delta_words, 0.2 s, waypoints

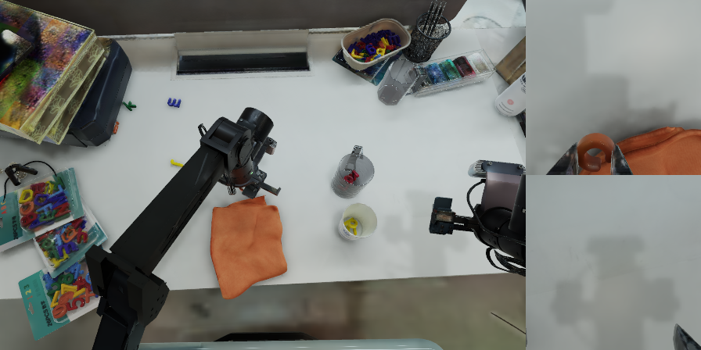R 361 588 163, 6 87 49, 99 0 -13, 88. L -41 705 254, 4 100 6, 88 0 -47, 21. Camera 755, 0 93 37, 100 0 0

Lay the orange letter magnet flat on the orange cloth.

R right 0 close 1 L left 11 up 5 near 32 tipaway 1 tipright 1 close 4
